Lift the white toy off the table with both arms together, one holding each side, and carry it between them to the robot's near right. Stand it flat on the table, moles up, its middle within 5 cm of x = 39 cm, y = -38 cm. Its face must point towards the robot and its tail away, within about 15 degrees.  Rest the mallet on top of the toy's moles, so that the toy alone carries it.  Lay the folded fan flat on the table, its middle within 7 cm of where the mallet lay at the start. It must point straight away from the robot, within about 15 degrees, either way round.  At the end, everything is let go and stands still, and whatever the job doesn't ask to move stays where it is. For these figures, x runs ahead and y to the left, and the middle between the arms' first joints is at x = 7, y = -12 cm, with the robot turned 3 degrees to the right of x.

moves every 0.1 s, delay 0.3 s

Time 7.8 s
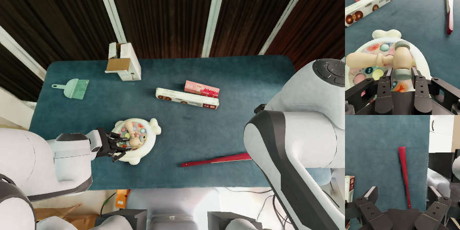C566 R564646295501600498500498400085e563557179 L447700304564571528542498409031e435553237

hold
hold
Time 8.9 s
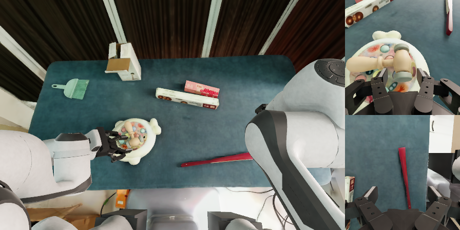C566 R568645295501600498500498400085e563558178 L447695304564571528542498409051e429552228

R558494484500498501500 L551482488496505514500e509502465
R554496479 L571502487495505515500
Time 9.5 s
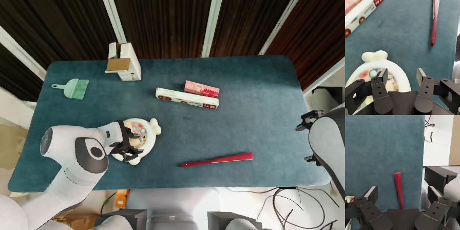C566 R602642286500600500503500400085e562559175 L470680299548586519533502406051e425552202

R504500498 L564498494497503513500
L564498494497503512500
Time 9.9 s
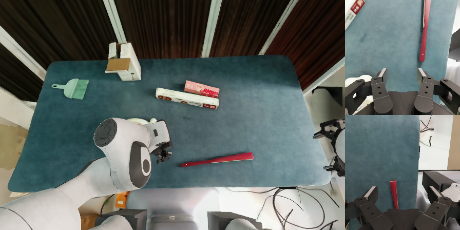C566 R609642282500600500503500400085e561560173 L502678295532594511526503404051e438550209

L564499495496503513500
L565499495497504513500
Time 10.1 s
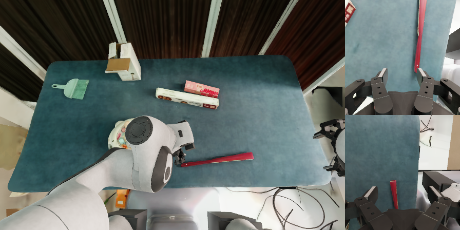C566 R609642282500600500503500400085e561560173 L515678294525597508523502403051e445550214

L565499495497504512500
L560508496497503512500
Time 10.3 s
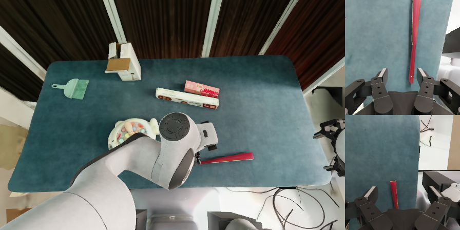C566 R609642282500600500503500400085e561560173 L525678292518598506521502402051e449551219

L555518497497503512500
L532529499499502507500
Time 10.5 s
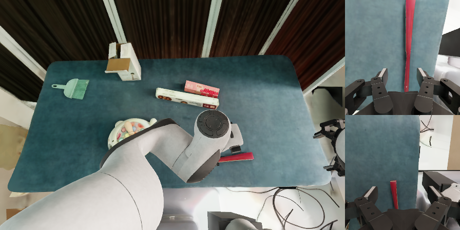C566 R609642282500600500503500400085e561560173 L539677291510599503517501401051e455553228

L513531502
L496517504
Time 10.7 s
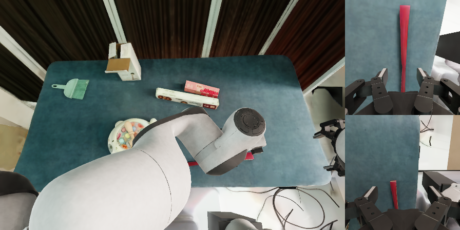C566 R609642282500600500504500400085e561560173 L550681290502600500514500401051e462557237

L498505502
L502498500
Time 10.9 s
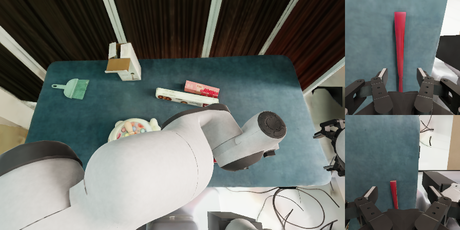C566 R609642282500600500504500400085e561560173 L554687290500600500514500401051e466560243

hold
L499501501
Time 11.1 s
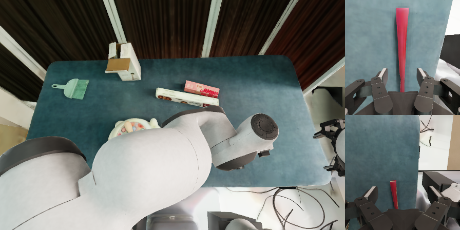C566 R609642282500600500504500400085e561560173 L554688290501600500514500401051e467560244

hold
hold
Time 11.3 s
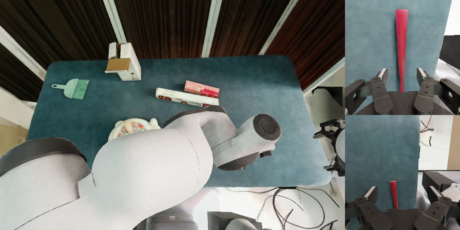C566 R609642282500600500504500400085e561560173 L554688290500600500514500401051e467560244

hold
L498513500
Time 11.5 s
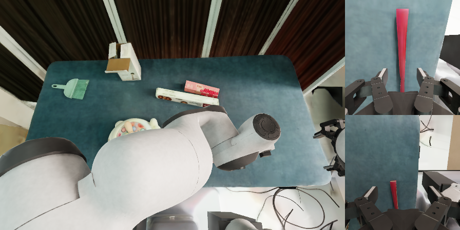C566 R609642282500600500504500400085e561560173 L554688290500600500514500401051e467560244

L497524500
L495541500
L495546501
L497541501500500500496
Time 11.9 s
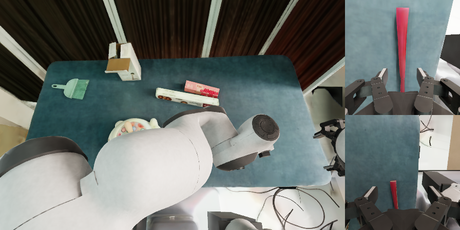C566 R609642282500600500504500400085e561560173 L553695290500600500514500401051e469562247

L500533501
L502521501501500500495
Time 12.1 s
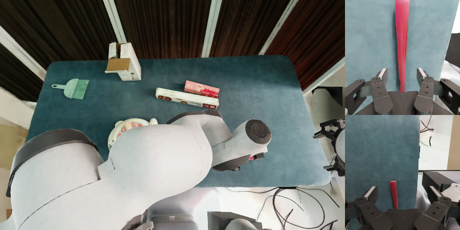C566 R609642282500600500504500400085e561560173 L551703290500600500514500401051e471565250

L501517501
L501509501500500500460
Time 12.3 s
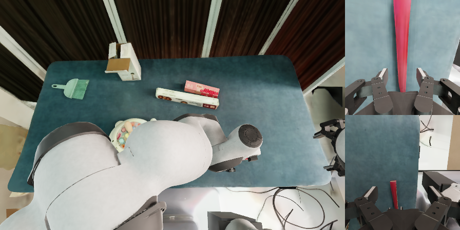C566 R609642282500600500504500400085e561560173 L551710290500600500514500401047e474568254

L501503502500500500460
L501499502500500500460
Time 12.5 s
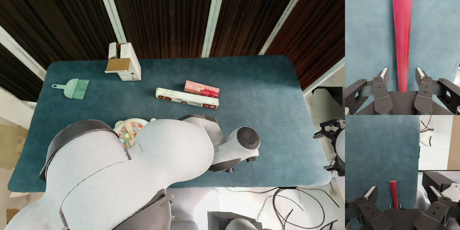C566 R609642282500600500503500400085e561560173 L551714290500600500514500401045e476570255

L499499500500500500468
L499499500500500500478
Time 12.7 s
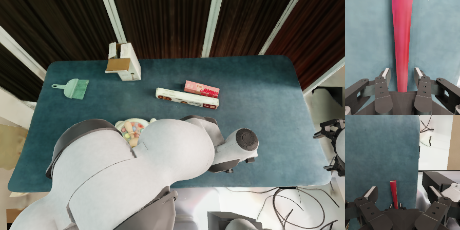C566 R609642282500600500503500400085e561560173 L552715290500600500514500401032e477571256

L499500500500500500481
L500500500500500500481
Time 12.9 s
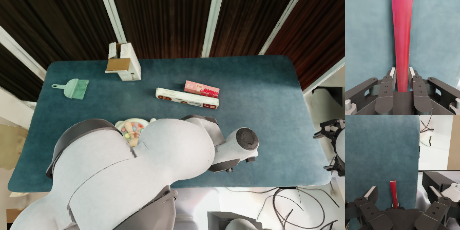C566 R609642282500600500503500400085e561560173 L552715290500600500514500401019e477571256

L500500500500500500481
L499487500
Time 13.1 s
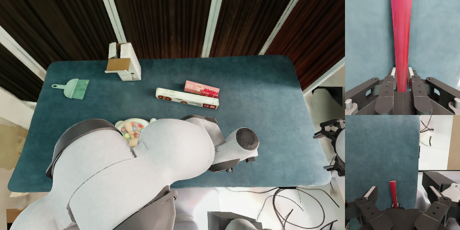C566 R609642282500600500503500400085e561560173 L552715290500600500514500401019e476571255

L498474500
L491453499500494500490
L485444498499489500490
L471443500499487500490
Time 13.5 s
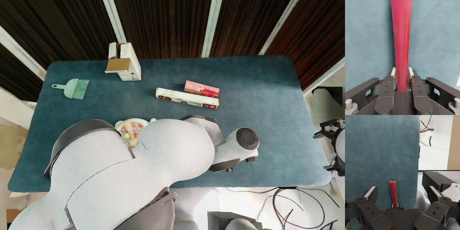C566 R609642282500600500503500400085e561560173 L551710291500600501514501401019e474568253

L463446502499486500490
L448465506500486500490
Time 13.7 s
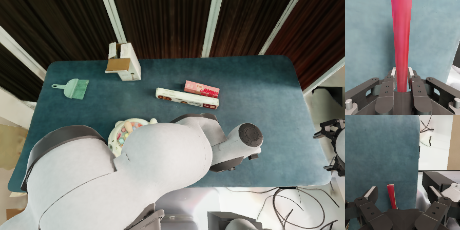C566 R609642282500600500503500400085e561560173 L548699290500600501522501403019e469562246

L440480508500487500490
L434494511499487500490
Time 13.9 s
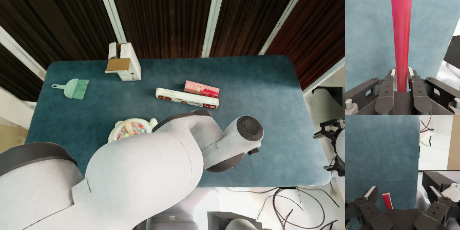C566 R609642282500600500503500400085e561560173 L541687291500600500533500406019e462556237

L435494513500488499490
L436492512500488499490
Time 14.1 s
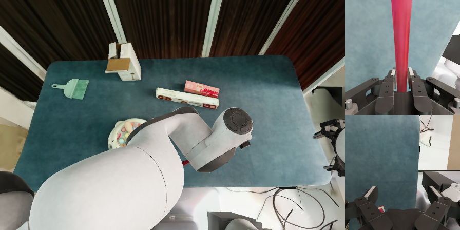C566 R609642282500600500503500400085e561560173 L528682293499600500542501409019e455553230

L436493510500488500490
L435494511500488500490
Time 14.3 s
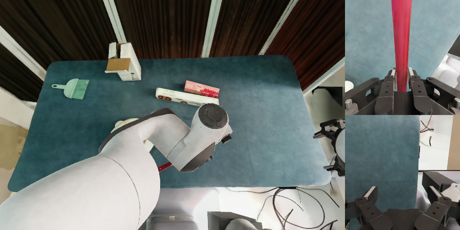C566 R609642282500600500503500400085e561560173 L514681296500600500551500414019e450551224

L435494512500488500490
L434495510500488500490
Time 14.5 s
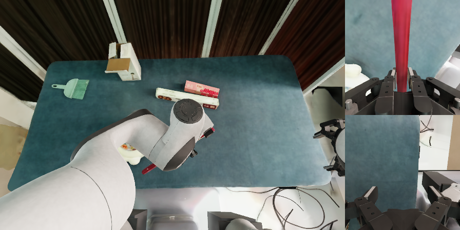C566 R609642282500600500503500400085e561560173 L497680298500600500561500421019e445550217

L434495508500488500490
L434496508500488500490
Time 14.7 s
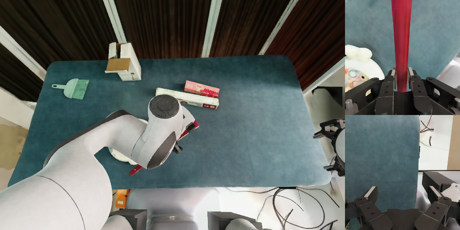C566 R609642282500600500503500400085e561560173 L486679300500600500566500425019e442550213

L434496507500488500490e498502484
L433497507500488501490e501501489
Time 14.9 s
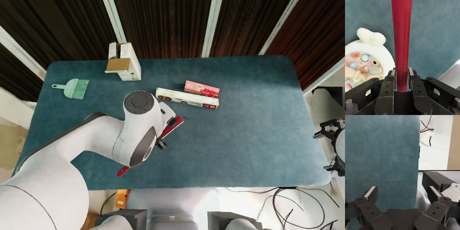C566 R609642282500600500503500400085e561560173 L472678302500600500573500432019e439550209

L433497506500488501490
L434498505500488501490
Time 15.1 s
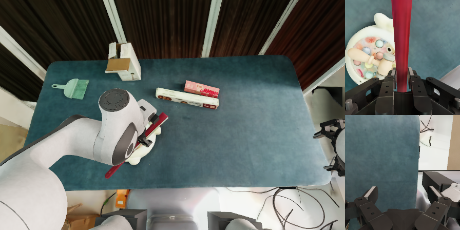C566 R609642282500600500503500400085e561560173 L458677303501600500579499439019e438550206

L433498504500488500490
L433498504500488501490
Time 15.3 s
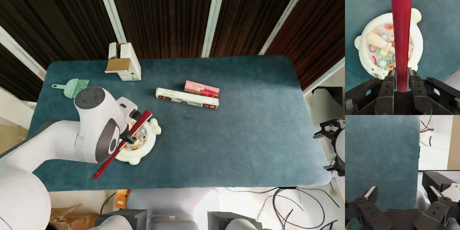C566 R609642282500600500503500400085e561560173 L444677304500600500585500447019e438550204

L432499504500488501490
L433500504500488501490
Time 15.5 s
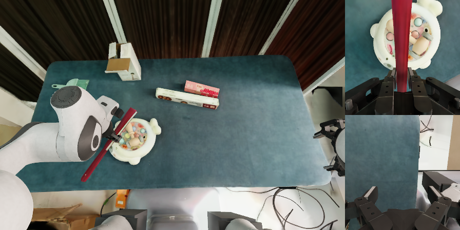C566 R609642282500600500503500400085e561560173 L430676304500600500590500456019e438550205

L433501504500488500490
L432502504499488500490
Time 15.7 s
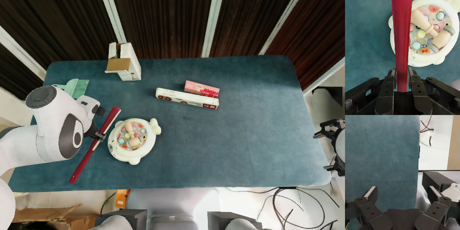C566 R609642282500600500503500400085e561560173 L416676304500600500593500464019e437550206

L432503504499488500490
L448525504499486501490
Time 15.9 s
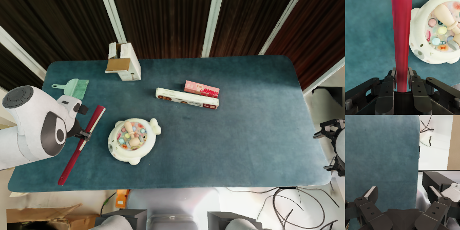C566 R609642282500600500503500400085e561560173 L402676304500600501596500474019e435550210

L465547503500485500490
L488564504500487500490
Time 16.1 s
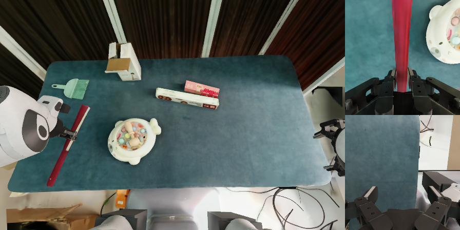C566 R609642282500600500503500400085e561560173 L388677305500600500599500483019e433550216

L496561504501490500490
L501546505501495500490
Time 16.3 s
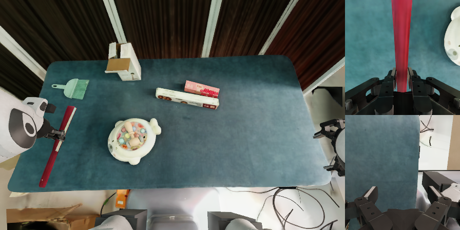C566 R609642282500600500503500400085e561560173 L380686304500600499600500494019e429551226

L501538503
L499527503
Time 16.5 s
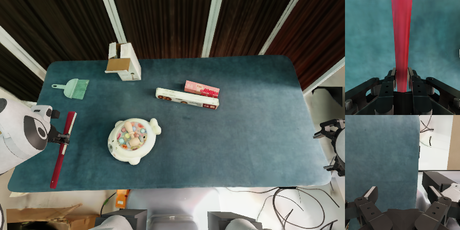C566 R609642282500600500503500400085e561560173 L379699304500600499600500502019e426554238

L498520503
L499513503
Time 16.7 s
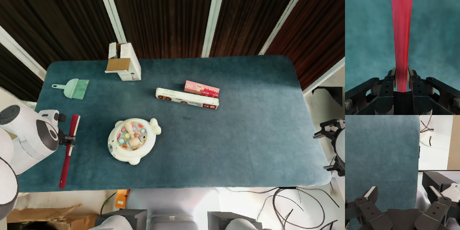C566 R609642282500600500503500400085e561560173 L379707305500600500600500503019e424557246

L499509502
L500505501
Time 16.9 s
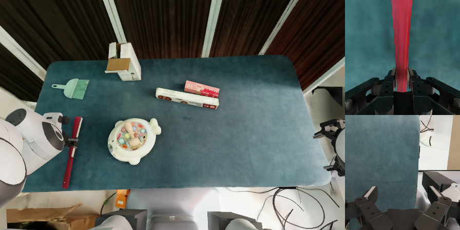C566 R609642282500600500503500400085e561560173 L379712305500600500600500503019e423560251

L500502502
L500501502500500500526
